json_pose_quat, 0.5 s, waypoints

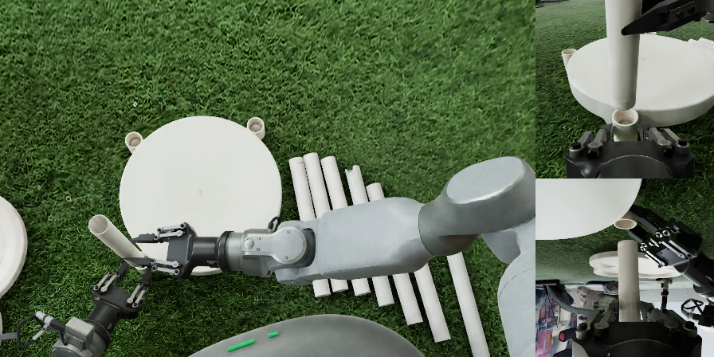R 401 177 161, 33 90 -28, -94 34 0, 28. L 403 178 25, 67 -53 -52, -62 -78 0, 35. Camera 119 8 1248, 30 -8 -95, -26 -96 0
{"right": {"position": [0.401, 0.177, 0.161], "rotation": [0.490, -0.459, 0.656, 0.345], "gripper": 0.028}, "left": {"position": [0.403, 0.178, 0.025], "rotation": [0.160, 0.824, -0.288, 0.460], "gripper": 0.035}}

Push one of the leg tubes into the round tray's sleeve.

{"right": {"position": [0.401, 0.178, 0.148], "rotation": [0.491, -0.459, 0.655, 0.346], "gripper": 0.000}, "left": {"gripper": 0.000}}
